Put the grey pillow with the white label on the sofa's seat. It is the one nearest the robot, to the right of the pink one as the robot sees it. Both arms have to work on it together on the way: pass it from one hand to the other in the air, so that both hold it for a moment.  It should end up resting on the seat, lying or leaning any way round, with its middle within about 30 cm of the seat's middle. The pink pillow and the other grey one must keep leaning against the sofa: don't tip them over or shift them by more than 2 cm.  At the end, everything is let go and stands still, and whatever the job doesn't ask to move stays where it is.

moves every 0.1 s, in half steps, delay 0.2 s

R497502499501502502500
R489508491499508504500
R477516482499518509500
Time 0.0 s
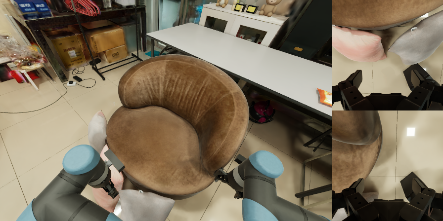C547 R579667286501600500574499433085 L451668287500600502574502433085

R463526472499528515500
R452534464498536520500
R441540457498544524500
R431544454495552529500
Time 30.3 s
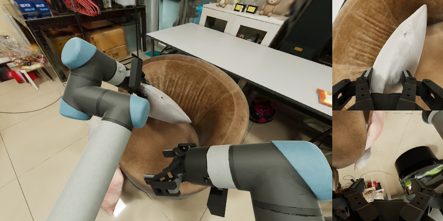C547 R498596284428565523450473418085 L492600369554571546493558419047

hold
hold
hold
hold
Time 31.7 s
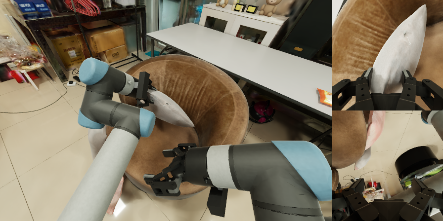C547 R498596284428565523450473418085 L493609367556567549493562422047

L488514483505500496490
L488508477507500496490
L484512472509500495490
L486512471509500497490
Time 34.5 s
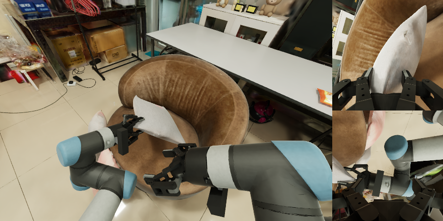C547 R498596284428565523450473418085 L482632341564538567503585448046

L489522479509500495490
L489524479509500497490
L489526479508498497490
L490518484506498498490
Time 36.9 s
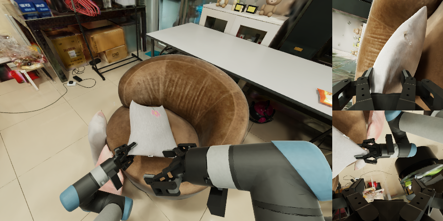C547 R498596284428565523450473418085 L475657325567507574515596477045

L492534490507500496490
L492534488508500497490
L492532490508498497490
L493524492506498498490
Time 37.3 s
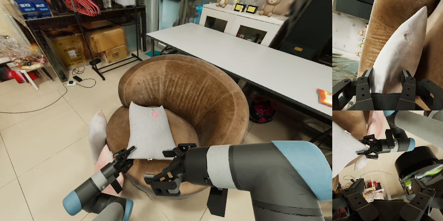C547 R498596284428565523450473418085 L475663323567502574518597482045

L494522494506500498490
L496522495506500498490
L496524495
L497520497503500497490
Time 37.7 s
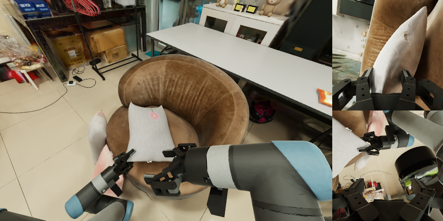C547 R498596284428565523450473418085 L474667322567498574519597486045

L496518495503500497490
L497518497
L497514497504498499490
L497514499
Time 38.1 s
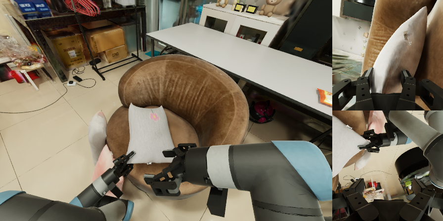C547 R498596284428565523450473418085 L474670321567494574521597489045

L497514497504500499490
L497512497
L497510497
L497508499502498499490
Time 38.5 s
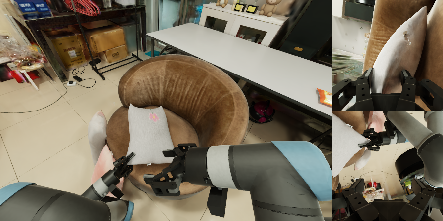C547 R498596284428565523450473418085 L473672321567492574521597491045

L497510499
L497510499
L497508499500500500490
L497508499
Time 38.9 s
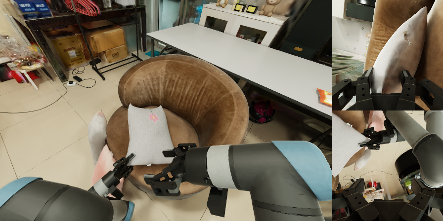C547 R498596284428565523450473418085 L473673320566491574522597492045

L497508499501500497490
L497508499
L497508499
L498506501
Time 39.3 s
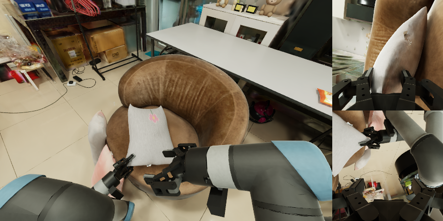C547 R498596284428565523450473418085 L473674320567490574523597493045

L498506501502500499490
L497506499
L497508499
L496506499
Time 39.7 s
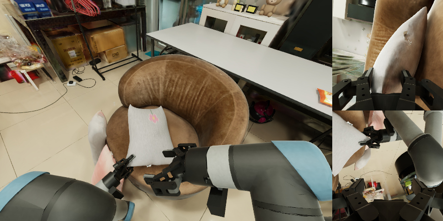C547 R498596284428565523450473418085 L473675320567489574523597494045

L496506501
hold
hold
hold
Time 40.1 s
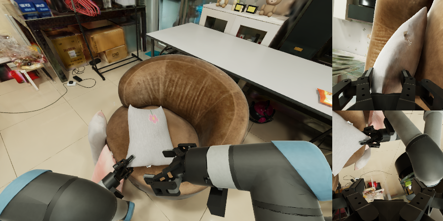C547 R498596284428565523450473418085 L473676320567489574523597494045

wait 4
L497500497502500499540
L496500493502498499540
L489498487502498499540
L486498484500500500533
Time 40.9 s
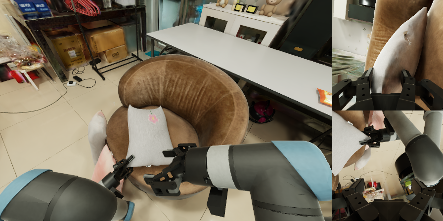C547 R498596284428565523450473418085 L473676319567489574523597494048

L482494479500500500522
L482492477500500500510
L481490475
L478490474
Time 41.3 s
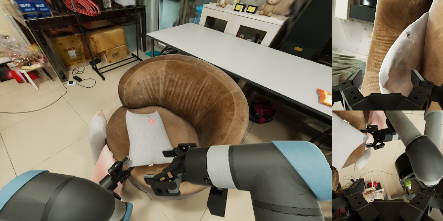C547 R498596284428565523450473418085 L470676316566488574523597495085

L478488474
L478488474
L470462462
L460436450
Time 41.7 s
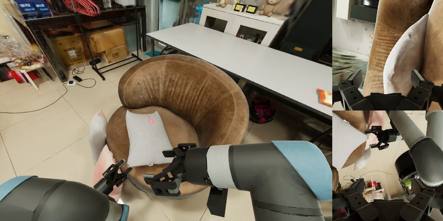C547 R498596284428565523450473418085 L466674312566488574523597495085

L460398450
L468384462
L483388474
L488402483
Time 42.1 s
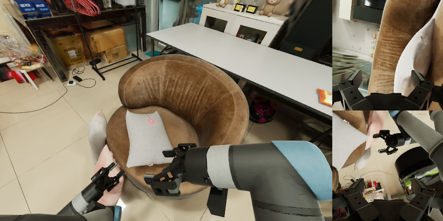C547 R498596284428565523450473418085 L459659305566488574523597495085

L497444491
L499474496
hold
hold
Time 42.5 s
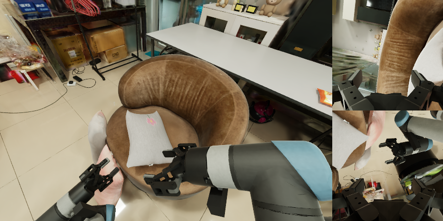C547 R498596284428565523450473418085 L458646303566488574523597495085

hold
hold
hold
hold
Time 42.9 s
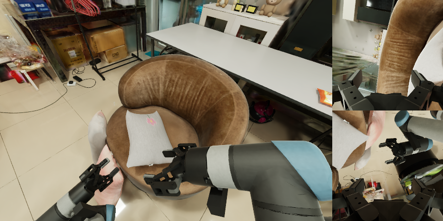C547 R498596284428565523450473418085 L458646303566488574523597495085

hold
hold
hold
hold
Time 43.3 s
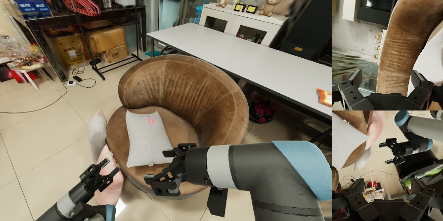C547 R498596284428565523450473418085 L458646303566488574523597495085

hold
hold
hold
hold
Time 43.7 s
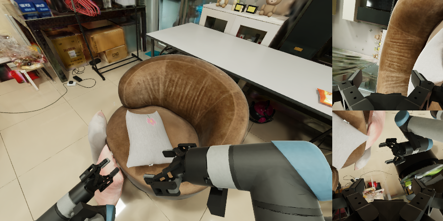C547 R498596284428565523450473418085 L458646303566488574523597495085

done
